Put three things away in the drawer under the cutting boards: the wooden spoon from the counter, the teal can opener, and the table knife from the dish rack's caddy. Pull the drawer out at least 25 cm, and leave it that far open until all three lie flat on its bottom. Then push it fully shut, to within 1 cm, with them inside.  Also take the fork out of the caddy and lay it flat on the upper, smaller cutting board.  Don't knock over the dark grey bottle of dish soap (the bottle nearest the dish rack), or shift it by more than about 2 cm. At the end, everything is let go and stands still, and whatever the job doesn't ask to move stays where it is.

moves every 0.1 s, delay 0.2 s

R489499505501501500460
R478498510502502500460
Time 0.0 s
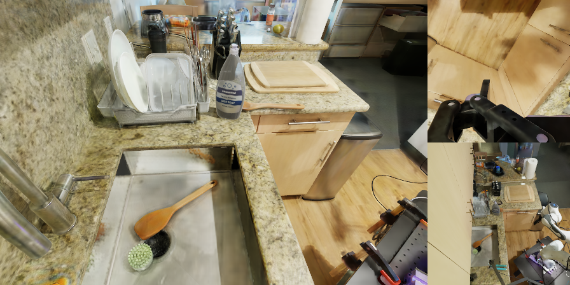C543 R633550349479598501420484443089e692490237

R457496520505504500460
R440494528506505501460
R427492534507506501469
R421491538507507501478
R418490541507508500488
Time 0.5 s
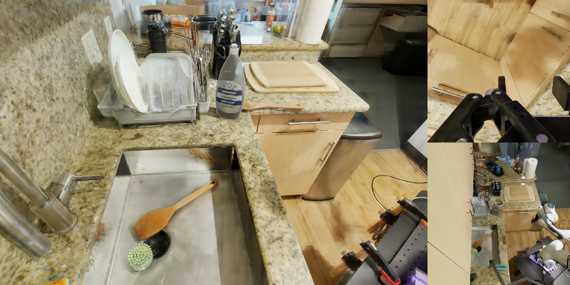C543 R622550354478597508418487444052e690487241

R416490543506508500500
R415490544506508501500
R414490545506508501500
R414491545507508501500
R415491545507508501500
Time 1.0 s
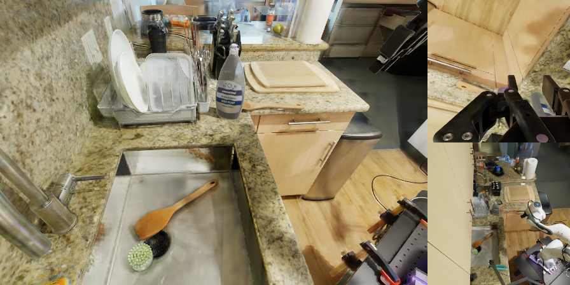C543 R593547367479596521414492449036e677477256

R416490546508508500500
R417490548508509500500
R417489549508509500500
R416490550509509501500
R415490552509509502500
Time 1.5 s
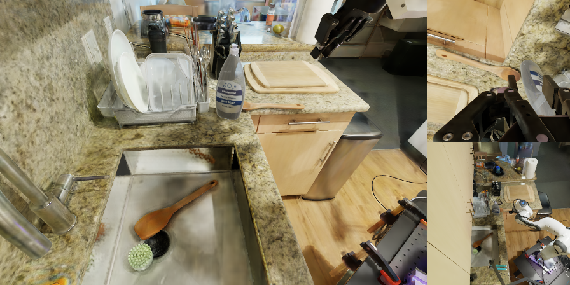C543 R563544381480593532410496456036e660472274

R415491552509509502500
R415494555509509504500
R415497556509509505500
R416501558510510506500
R417504559511510507500
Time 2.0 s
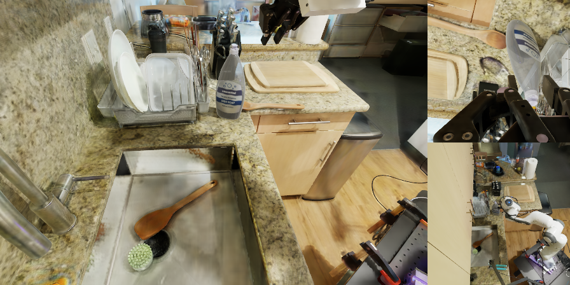C543 R535542396482587545406499465036e641477294

R418507561511510509500
R420509563512511510500
R431512563511509509500
R440516562511508508500
R456520558508506506500
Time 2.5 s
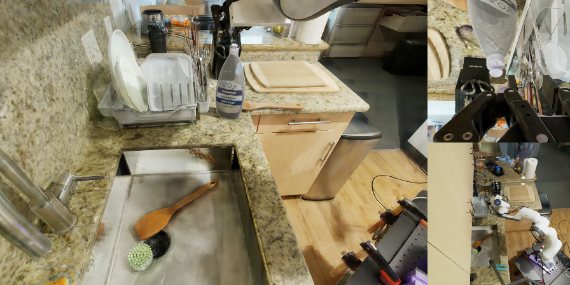C543 R508545415481579558403495475036e622491312

R468521554507504505500
R480518545505503504500
R487513537505502503500
R491504525504501502500
R493497515503500501500
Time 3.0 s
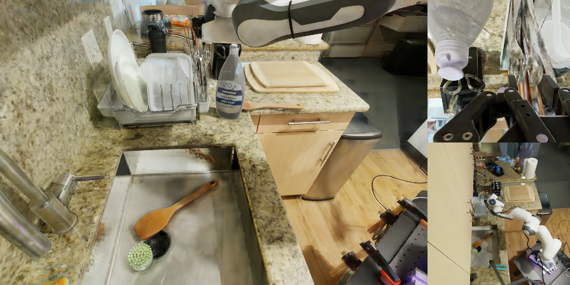C543 R497556432480574564402491481036e608510322

R495493509
R496492506
R498494505
R498495504
R499497503
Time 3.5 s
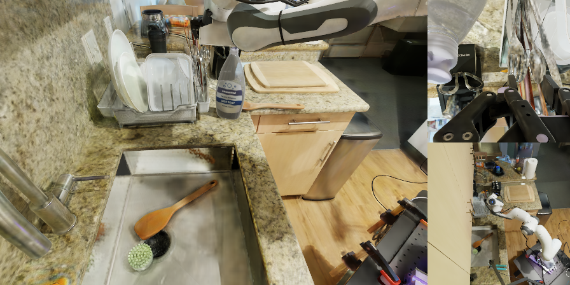C543 R495557436480573565402489482036e606515325

R500499502
hold
hold
hold
hold
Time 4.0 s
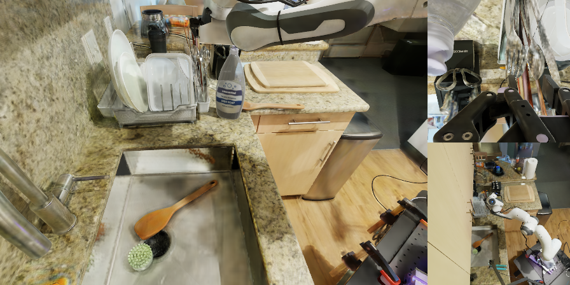C543 R495556437479572566402490480036e605517325

hold
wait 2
R501506504
R501513509
R500520513
R499524516
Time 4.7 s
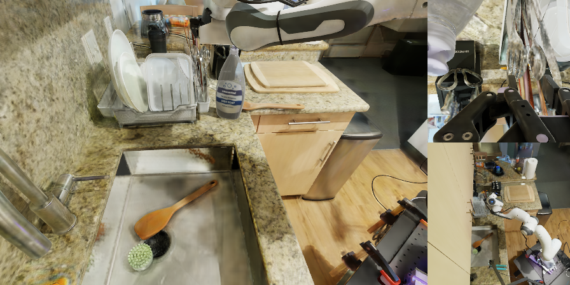C543 R495557438480572566402491481036e605518326

R498524516
R497523515
R496519512
R494516510501499503500
R494513508501499503500
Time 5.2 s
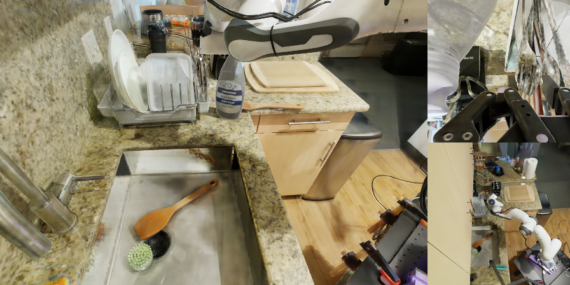C543 R497565441483573566402493482036e604523327

R494512507501499504500
R494511505501499504500
R494510505501499504500
R495508504501499504500
R495507504500499504500
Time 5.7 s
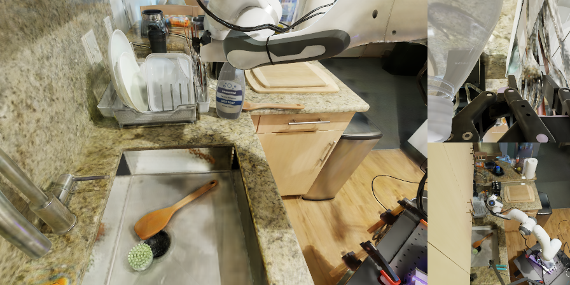C543 R496571443482573566402493482036e603526329

R496505503500500504500
R496503503500500504500
R496502503500500504465
R496501503501500504465
R496501503501500504468
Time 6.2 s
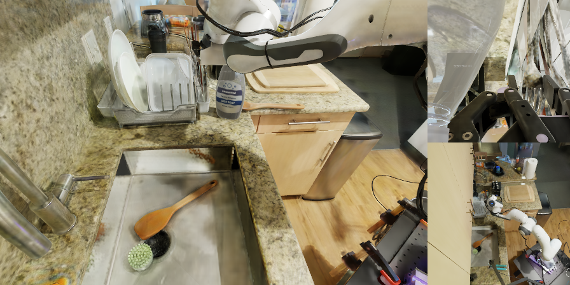C543 R496573443482573566402493481034e603527329

R496501503501500504478
R497502502500500503488
R500502503500501502493
R500501502500501502493
R500501502500500501493
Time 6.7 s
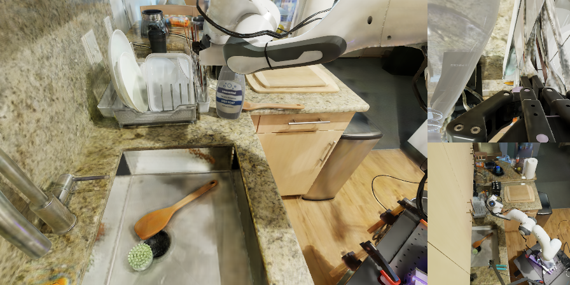C543 R495573444480572566402492480008e603527329

hold
hold
hold
hold
R501492499501500500493
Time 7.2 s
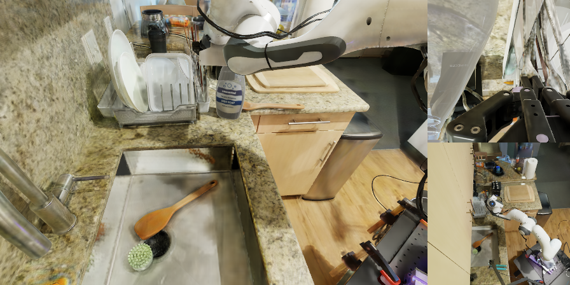C543 R495573444480572567402490481008e603527329

R501483498
R501474497503500500493
R501465497504500500493
R501455496506500501493
R503447496507500501493
R504441495509501500493
R504442492509501499493
R504444490510501499493
R504444489510501499493
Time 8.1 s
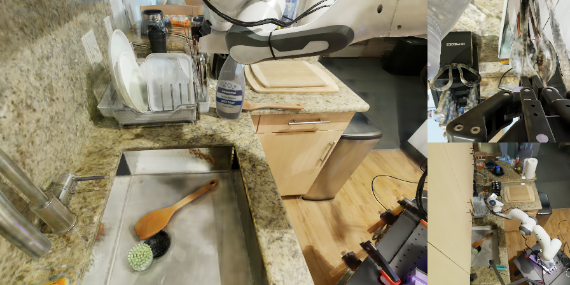C543 R494559445477566572403489479008e604523328

R509443490513501500493
R513441491515501500493
R528446496515504501493
R541451500514506503493
R562474511507510506493
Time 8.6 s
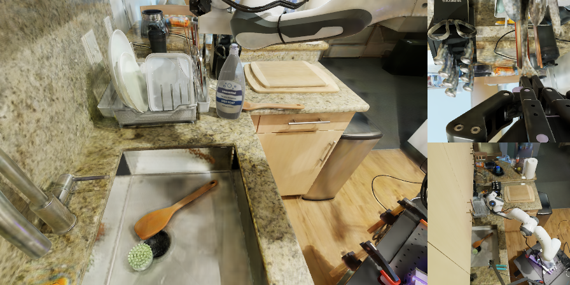C543 R494538445476551582403492477008e605515324

R579494518499512509493
R590511523493514512493
R593518524490515514493
R592523522488518517493
R589525518487520519493
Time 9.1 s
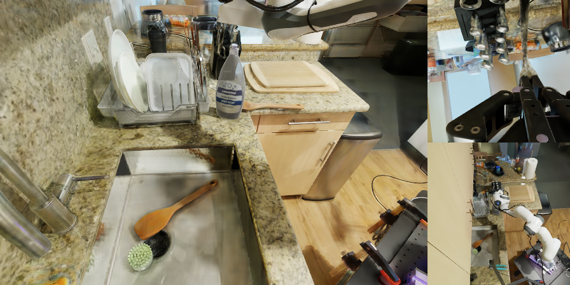C543 R515531455483543589402483490008e613503320

R582528513485523522493
R576530510484525525493
R568531507483527527493
R563532506483527527493
R559532506483528527493
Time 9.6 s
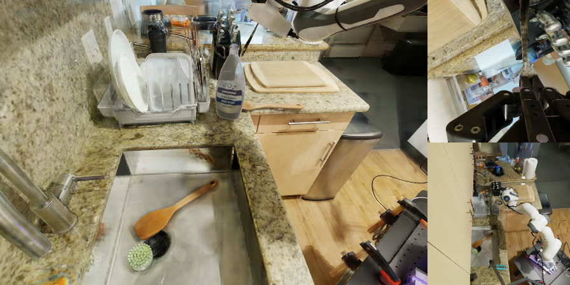C543 R548542468495553585412458521008e622497322

R558531506483528527493
R558531505482529527493
R556532506482529527493
R554533506482529527493
R552534507482529527493
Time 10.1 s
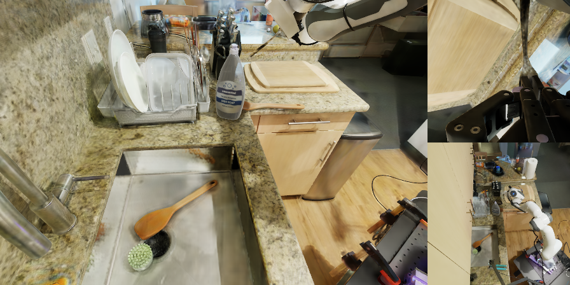C543 R572554475502567574444439556008e627497326

R551536508482528527493
R549536509482528527493
R548535510482528527493
R545533512482528527493
R543533514482528528493
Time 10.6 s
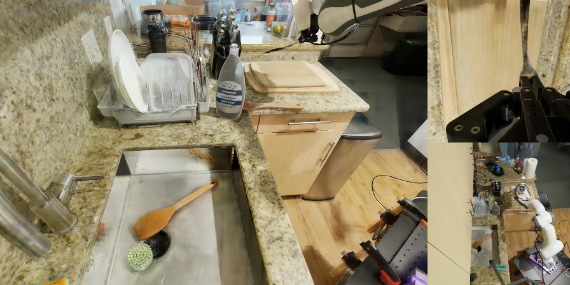C543 R596568480501580560491440580008e634499332

R542535516482527528493
R535540517484524525493
R528545518486520522493
R517551519489515518493
R508555519490511515493
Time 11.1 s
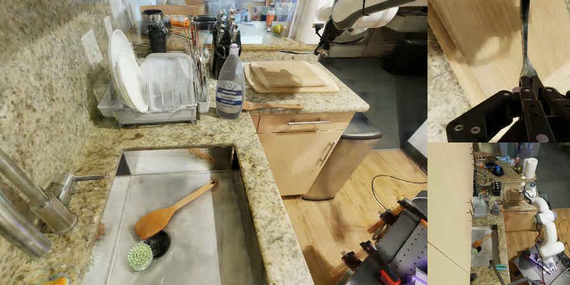C543 R618582486492588546537460584008e643506341

R502554518492509512493
R500551517493507511493
R495540513494505509493
R492529510496503507493
R488518506497501506493
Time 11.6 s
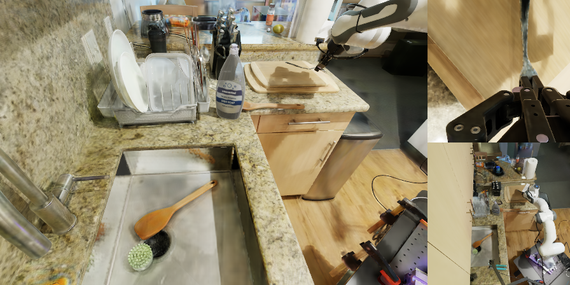C543 R628603493486590541554473579008e647519351

R486512502497500505493
R485505500497500505493
R486500499498500504493
R486497499498500504526
R487496498498500504526
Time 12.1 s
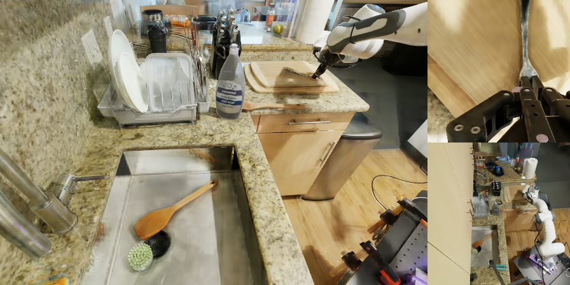C543 R629612495485591540557475578008e648527354

R487496498498500504525
R487497497498499504515
R489499497497499503506
R493500497497499502500
R498500498
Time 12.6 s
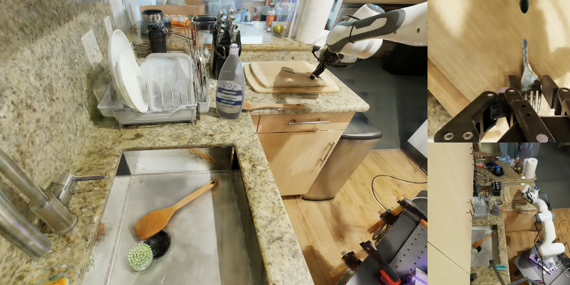C543 R627611495483590540557476578034e648527354

hold
hold
hold
hold
hold
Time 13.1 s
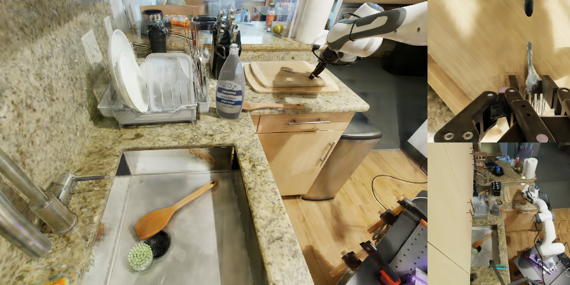C543 R626611495482591538558479579034e648528354

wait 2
R502489495
R504478490
R507466480498495496500
R510458468496490492500
R512464456492479483500
R513474448489471476500
R512485445487466471500
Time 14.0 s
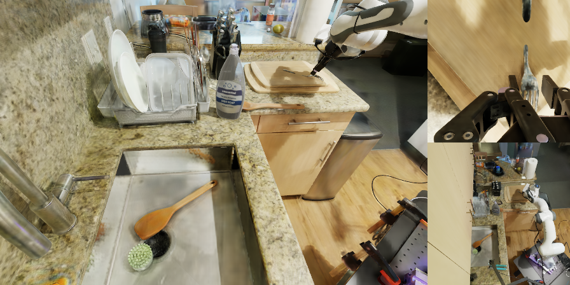C543 R626604493482592536553479582034e648524353

R511492446486464470500
R512495447486462469500
R513494449486461469500
R514492451487461469500
R515490451486461469500
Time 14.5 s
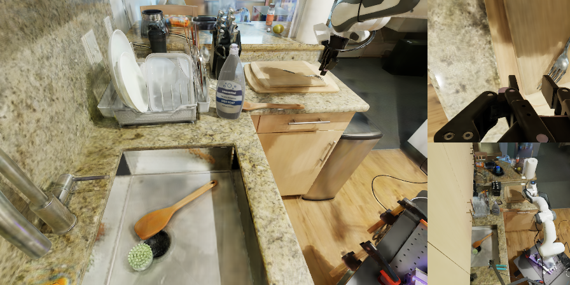C543 R627599476502599516508484598034e645515348

R515490450486461468500
R515490450486461468500
R515494448487461468500
R515497446488461467500
R515503443489462466500
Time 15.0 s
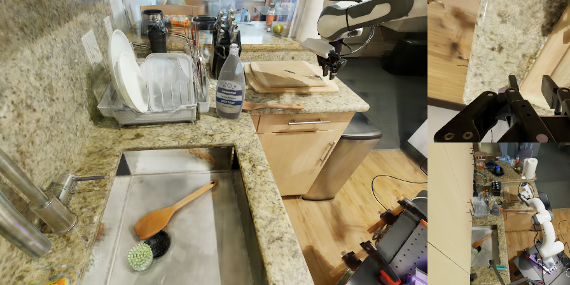C543 R629597462534594507460507591034e636510343

R514508441490462466500
R513514440491461466500
R512518440492461467500
R511521440493461467500
R510522440493461468500
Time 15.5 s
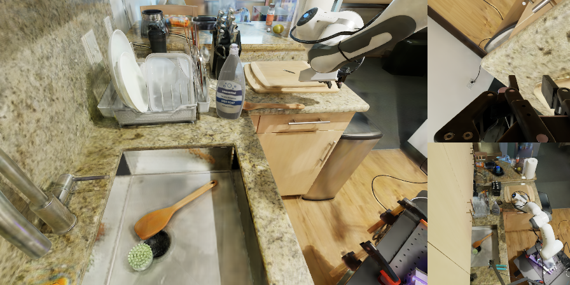C543 R631601445567572518437543565034e628503332

R506525443494462468500
R503528445494462469500
R496535454494462470500
R492539461494462469500
R485547473494463469500
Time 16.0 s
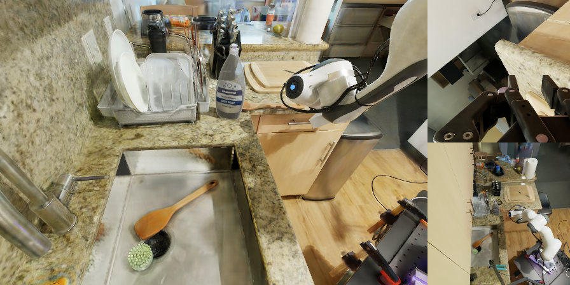C543 R631610428578540548443576531034e619500322

R480553482495463467500
R476558489496463466500
R473561494497463466500
R478557505498466469500
R482552517498469472500
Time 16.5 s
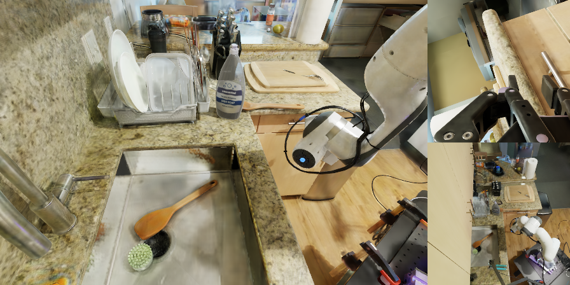C543 R623627419560515579470595504034e606510320

R494536534498477480500
R503522545498485487500
R509510544498492493500
R511506538497496497500
R509508523496498499500
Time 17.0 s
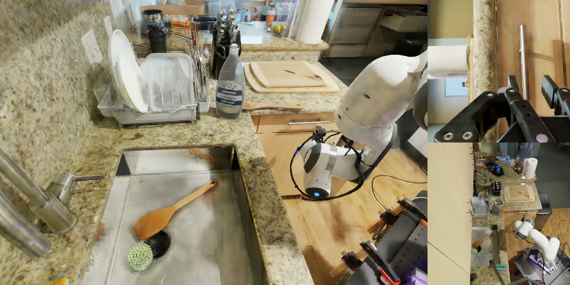C543 R619641428535501594498600500034e596529321

R506509510495498499500
R503510501494498499500
R502511497494498498500
R502510497494498498500
R502510497494499498500
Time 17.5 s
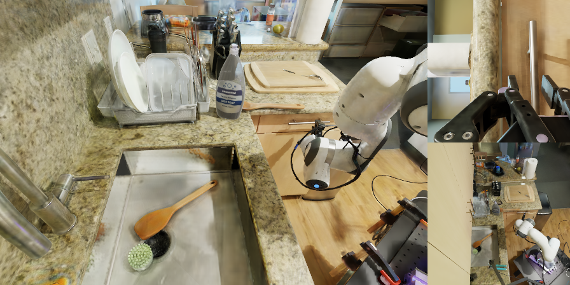C543 R621641436534498594499600502034e598532325

R503507497495499499500
R504503498496500499500
R503500498
R502498498
R501497498
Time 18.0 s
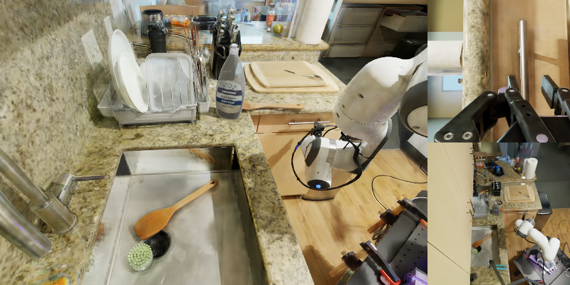C543 R621644436532503595500600497034e598532325

R500497498
R499497498
R499497498
R499498499
hold
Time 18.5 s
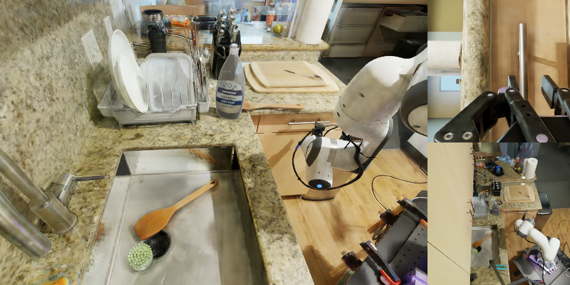C543 R621644435533503594500600496034e598532325

hold
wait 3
R502501507
R504501514
R506502520
R508502524
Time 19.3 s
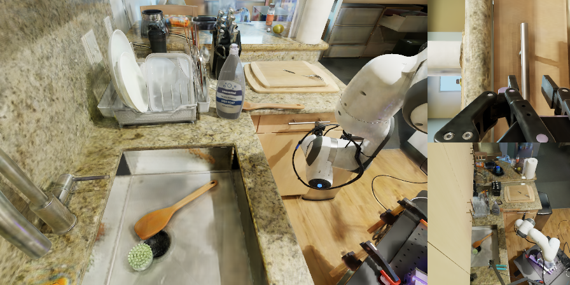C543 R621643435532504595500600496034e599531326

R509504526
R508505525
R506506522
R504507519
R502508516
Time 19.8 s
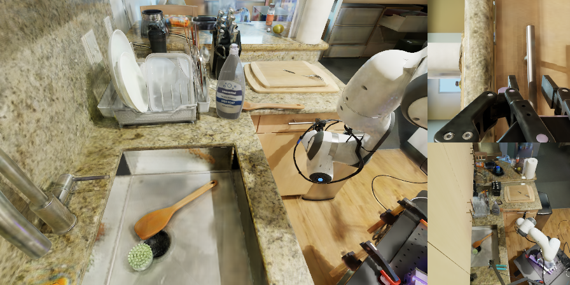C543 R624642441533504594500600496034e600531328

R501508514
R501508512501499499467
R501507510501499499467
R501507509501499499470
R501505509501499499479
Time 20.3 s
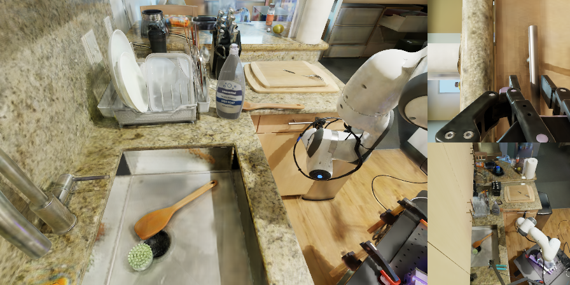C543 R625642443533505594500600495026e601532330

R501500509503500499489
R501500509503500499489
R501500509503500499489
R501500509
R501500509
R501500509
R501500509
R502500498
R503500488
R504500475500500499490
R506500463498500499490
R508501444492500499490
R510501428485500499490
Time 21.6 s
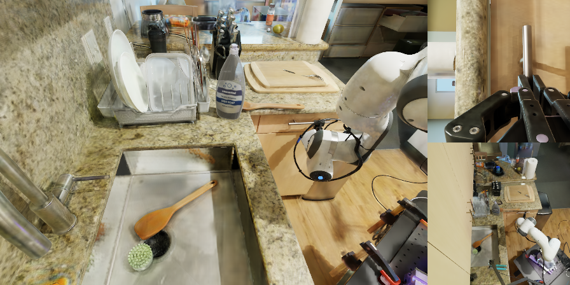C543 R625644442532505594501600494011e601532329

R511502414478501499490
R512502406472501499490
R512503403469501499490
R513503401467501498490
R513503401466501498490
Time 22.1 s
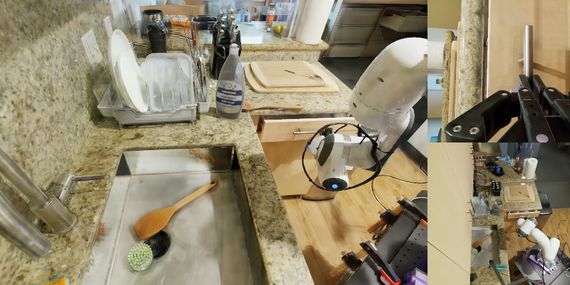C543 R626644424532519593504598478011e601520322

R513504400466501498490
R513504400467501498490
R513505399467501498490
R513505401468502498490
R513506402468502498490
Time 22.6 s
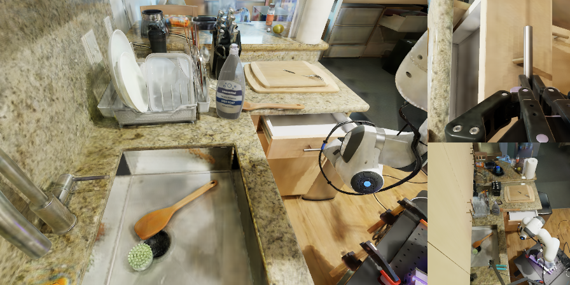C543 R629644396533549580507584446011e612499314

R511506415473502499490
R510506427478501499490
R509506441483501500490
R508506451487502500490
R507506463490502500490
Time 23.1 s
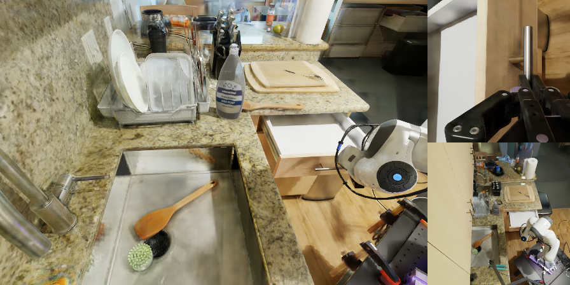C543 R631644372535569563509565425011e623488308

R506506471493502500490
R505506476494502500520
R505506479494502500520
R505506480495502500519
R505504484496502500510
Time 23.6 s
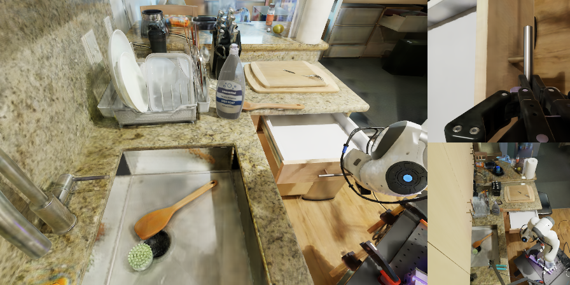C543 R631644366535572559509560421016e626485306

R504502489498502500500
R504502490498502500500
R504502490
R504502491
R504502491
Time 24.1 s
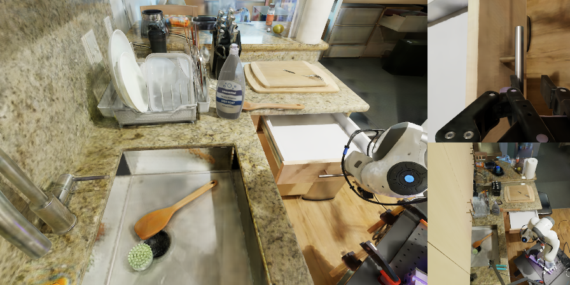C543 R631645363535574557509559419031e626485306

R504502492
R504502492
R504502492
R500493486
R496485480
R489471479498501502500
R482458480499500503500
R473439490500499506500
R468424499501498508500
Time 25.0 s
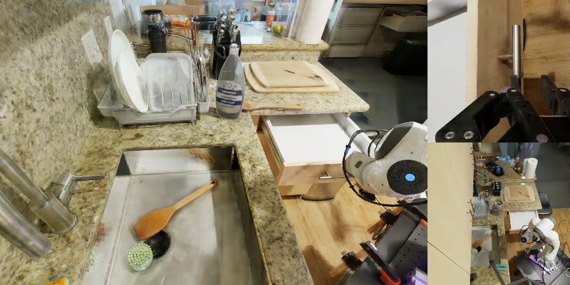C543 R630643359536576554507556417031e631483303

R461416498501498509540
R457415491501498510540
R451429472499499510540
R447445457497499509540
R446464444496500507537
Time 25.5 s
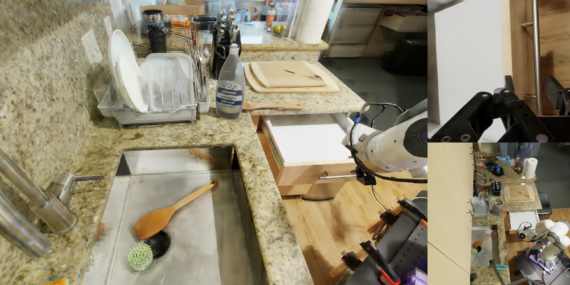C543 R613620358527581552503554416047e653473289

R446477439495500506528
R445485438494501505519
R443487440494501505511
R441487442494502505500
R440488443494502504500
